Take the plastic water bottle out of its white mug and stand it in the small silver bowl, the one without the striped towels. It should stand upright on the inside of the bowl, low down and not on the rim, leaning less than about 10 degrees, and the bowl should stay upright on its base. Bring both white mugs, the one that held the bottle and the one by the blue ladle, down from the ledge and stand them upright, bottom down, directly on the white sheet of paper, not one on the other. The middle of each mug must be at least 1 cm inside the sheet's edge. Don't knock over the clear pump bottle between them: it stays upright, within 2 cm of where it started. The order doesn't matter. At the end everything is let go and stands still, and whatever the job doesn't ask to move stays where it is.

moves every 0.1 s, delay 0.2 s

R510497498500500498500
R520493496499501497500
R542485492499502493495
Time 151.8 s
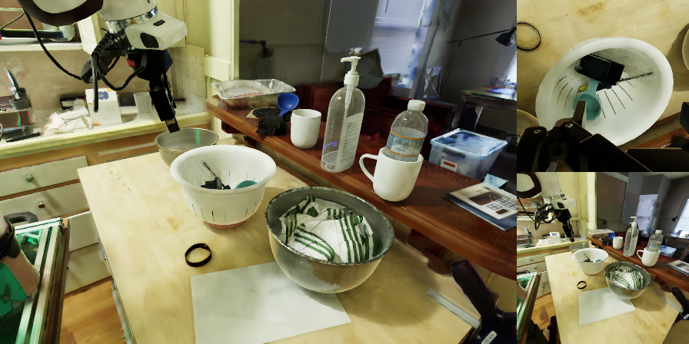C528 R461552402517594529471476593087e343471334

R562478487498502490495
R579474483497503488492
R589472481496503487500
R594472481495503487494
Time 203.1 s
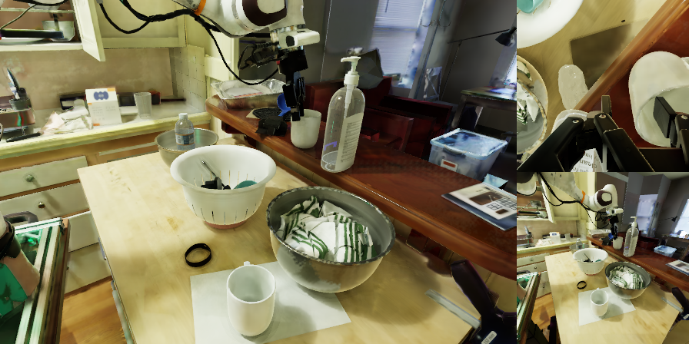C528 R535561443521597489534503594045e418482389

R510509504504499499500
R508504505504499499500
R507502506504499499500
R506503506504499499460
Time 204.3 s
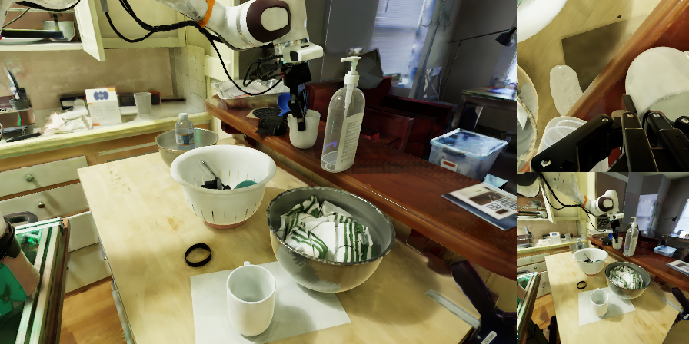C528 R538567443522597492534500594007e420484389

hold
hold
hold
hold
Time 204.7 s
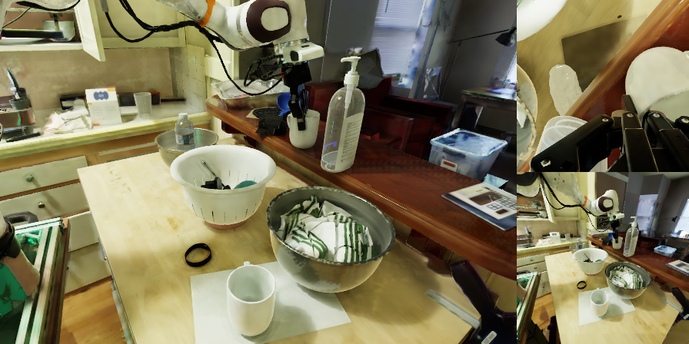C528 R538567443522597492533500594007e420484389

R500489500
R500478500
R496465493500501500493
R491452485500502500493
R477454463499505501493
R464461443499507501493
R450472423498510501493
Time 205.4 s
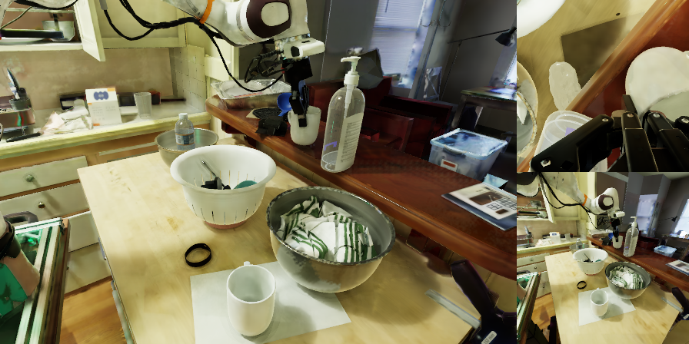C528 R538563442523597493534499594007e418483388

R438482412498512501493
R431487410500512500493
R428490411501512499493
R427491413502512499493
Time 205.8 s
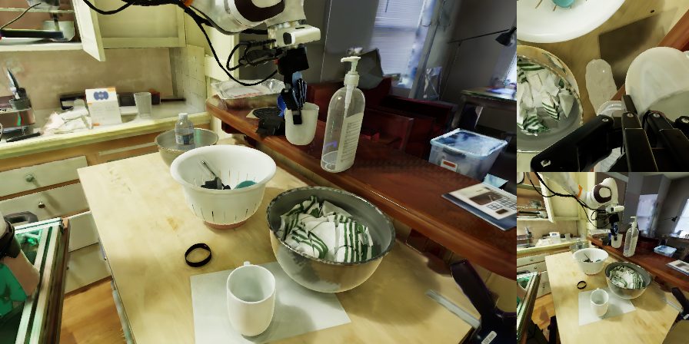C528 R530557423520597489541502591007e410473377

R428492414502512498493
R430492415502512498493
R432493415503512497493
R434493416503512497493
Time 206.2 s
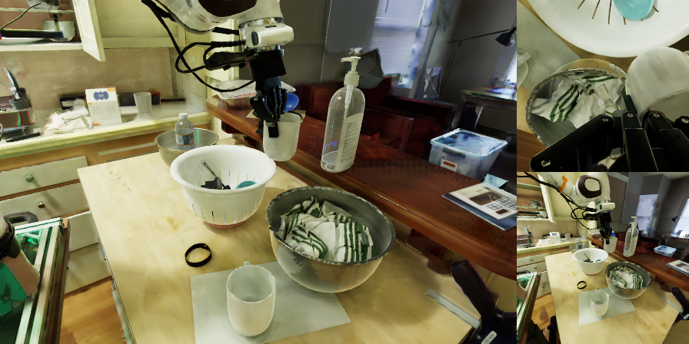C528 R514557398518597485550504586007e395464359

R436493416503512497493
R437497417502512497493
R438501418502512497493
R442516425501512497493
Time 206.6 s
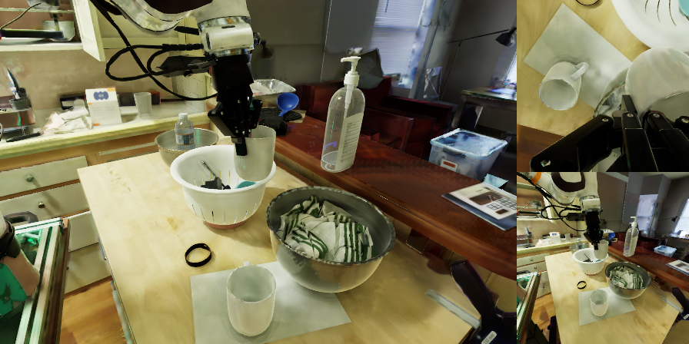C528 R498557373516597484559503581007e379463341

R446529432501511498493
R457546449501509498493
R469558464501507497493
R481566480501505497493
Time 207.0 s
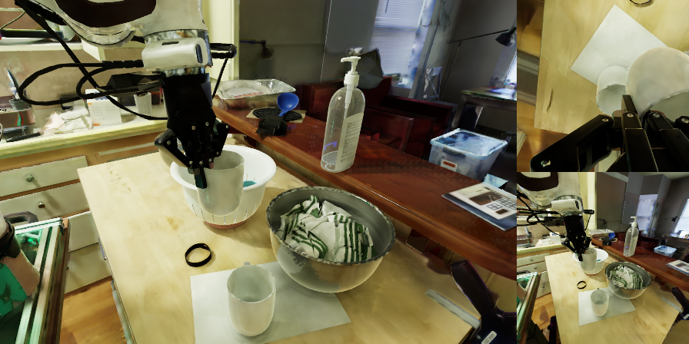C528 R482563351514598483566503575007e363466331

R489569489500504497493
R496569494500503498493
R500570495499503498493
R503559494498503499493
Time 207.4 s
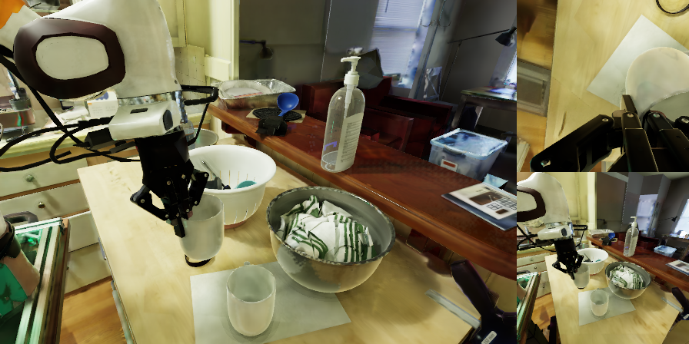C528 R475583345516598485568500573007e362466331

R504548493498504499493
R506528493498503499493
R507513492498503499493
R507502492498503498493
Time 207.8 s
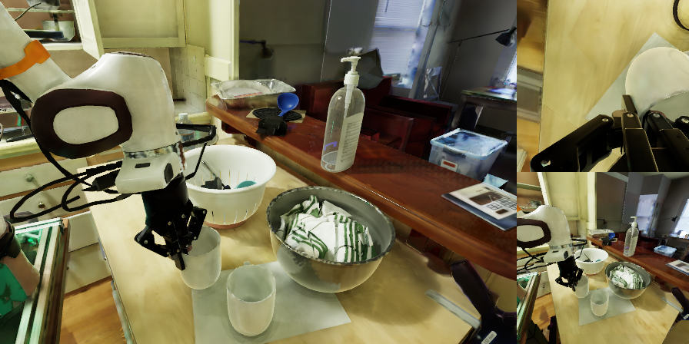C528 R474601345515598485568500573007e375463338

R508495492498503498493
R508493493499503497493
R508492493499503497493
R506494494499502498493
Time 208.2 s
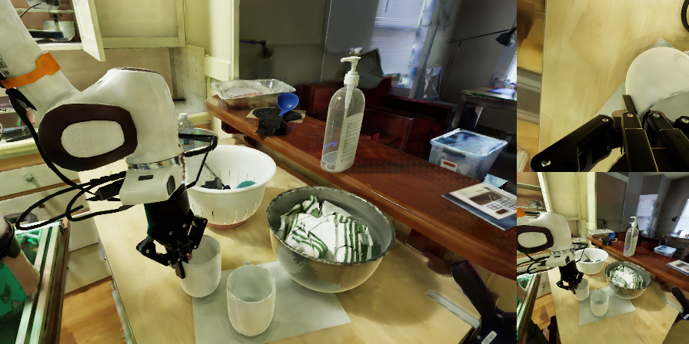C528 R474604345515598485569501573007e381462341

R503495496
R501497499
R499498500
R498499501
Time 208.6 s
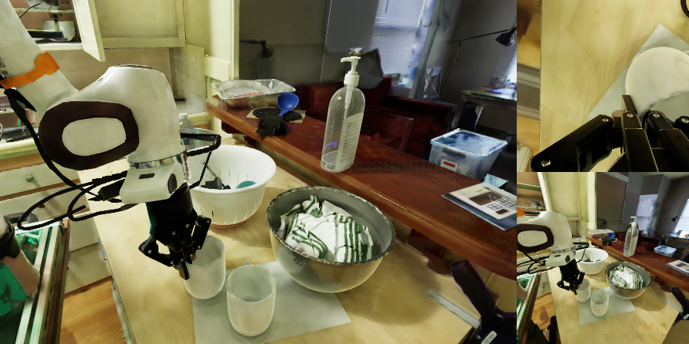C528 R476603343516597483570500571007e380463340

R498499501
R498500501
R497500501
R497501501
R497501501
R498501501
R498500502
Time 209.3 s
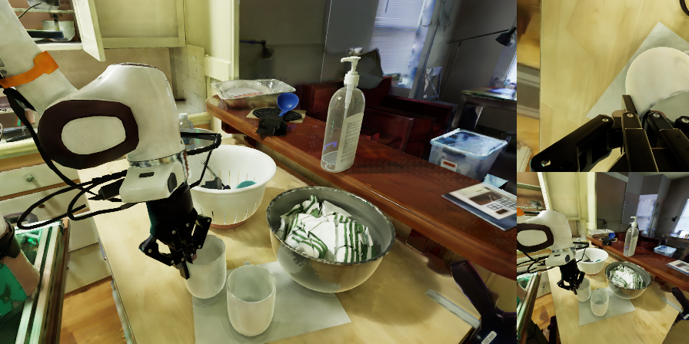C528 R476602343517597483570500571007e380463340

R498500502
R499500502
hold
hold
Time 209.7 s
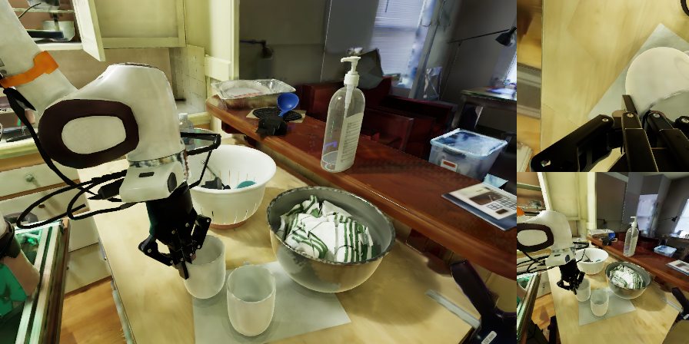C528 R476602343516597483570501571007e380463340

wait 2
R500505500
R501510500
R502513500
R503515500
R505513500
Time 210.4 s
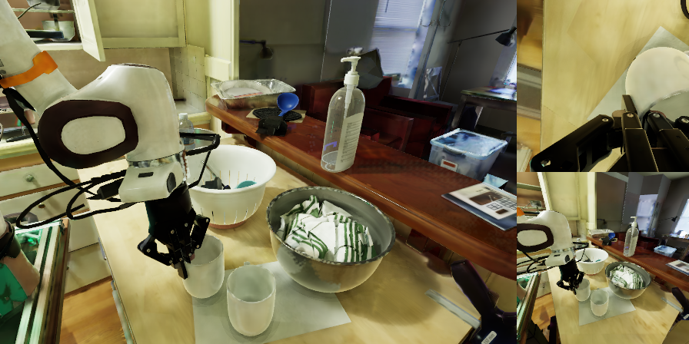C528 R475603343516597483570501571007e380463340

R505511500
R506508500
R506506500
R507505500500500498538
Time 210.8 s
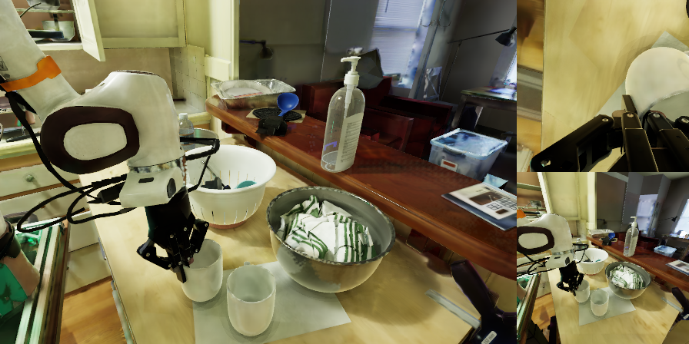C528 R475605343515597483570502571007e382462341

R507504500500500498538
R505504499500500499536
R503505498499500500526
R501504497499500501516
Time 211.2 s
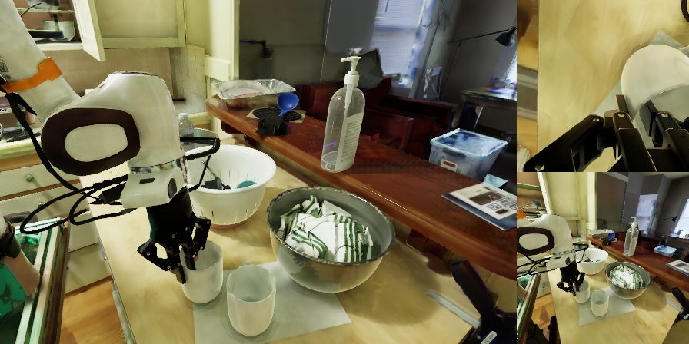C528 R476605344517597484570500571024e383462341

R501503497499500501507
R501502498
hold
hold
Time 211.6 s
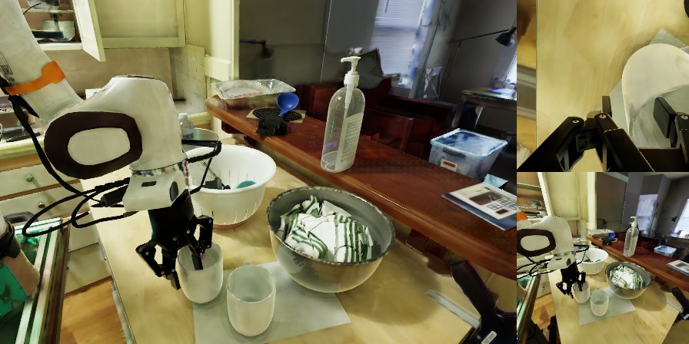C528 R476606343516597483570501571045e385463342

hold
R499499501
R499499501
R499499501
R497489503
R495478505
R492461507
R488446509
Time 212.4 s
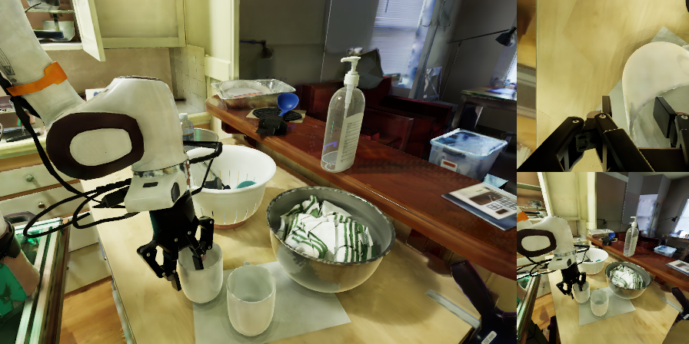C528 R477606343516597483570501571045e384463342

R487432509
R487423508
R487429506
R488438504
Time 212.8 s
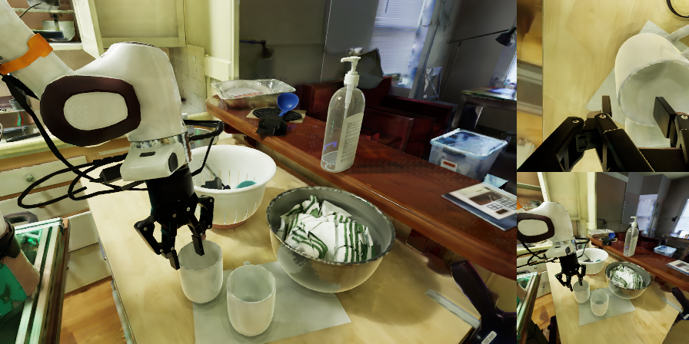C528 R476593345516597481571501570045e372463337

R488461503
R490480502501498502500
R491493502501498503500
R492499502500498503500
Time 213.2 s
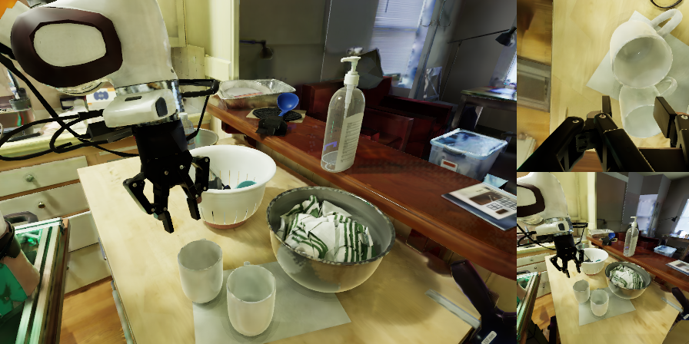C528 R476576346518597483572499570045e357467330

R492500502500498503500
R492500501500498503500
R493500502500498503500
R495499501
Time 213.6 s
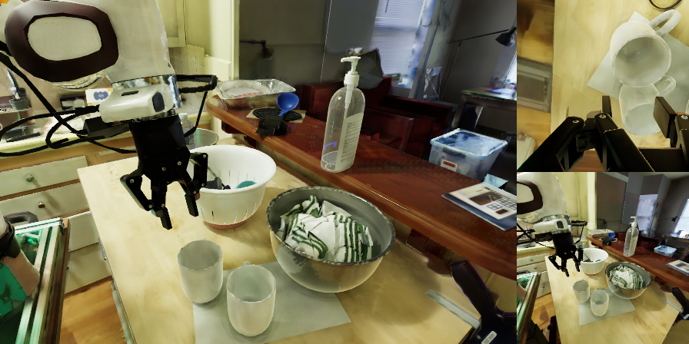C528 R475575346518597483571499570045e355468330

R498498501
hold
hold
hold
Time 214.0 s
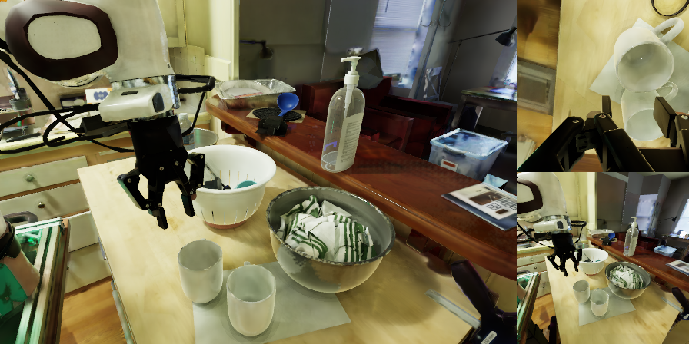C528 R473575347516597483570501571045e355468329

hold
hold
hold
hold
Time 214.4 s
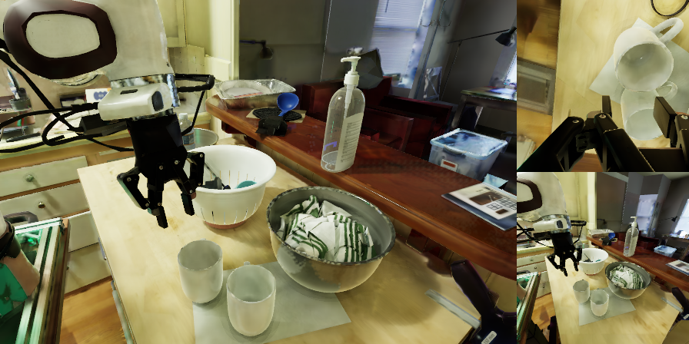C528 R473575347516597483570501571045e355468329

hold
hold
hold
hold
